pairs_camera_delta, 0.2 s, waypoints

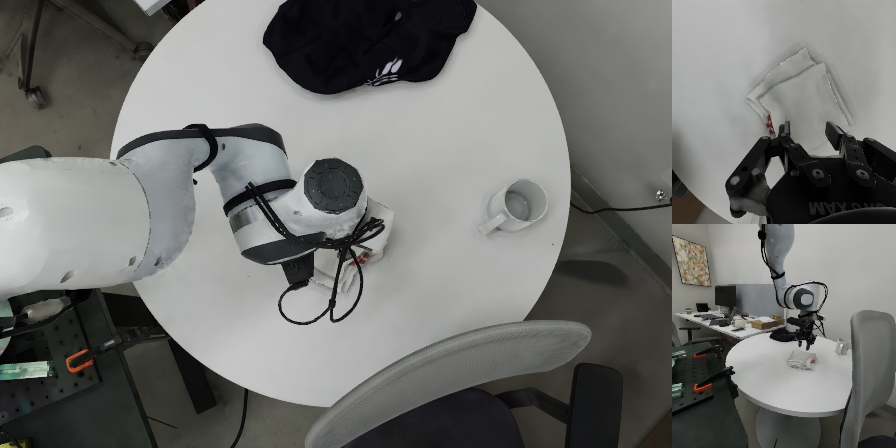R -5 11 985, -1 17 99, -38 -91 15, 50. Camera 1065, 0 -17 -99

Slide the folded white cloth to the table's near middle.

position x=+7 y=+2 z=-1 rotation rx=-0.2 ry=+0.0 rz=-1.1 grip=-1
